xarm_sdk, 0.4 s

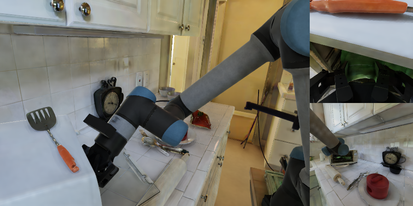R 653 113 109, 50 57 -66, 76 -65 1, 50. Camera 480 513 466, -1 -95 -31, -100 -1 5
arm.set_servo_cartesian([653.2, 112.8, 109.1, 179.2, -49.0, 49.7])
arm.set_gripper_position(501)

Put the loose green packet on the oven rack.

arm.set_servo_cartesian([659.9, 119.7, 101.9, 179.8, -48.7, 49.4])
arm.set_gripper_position(102)
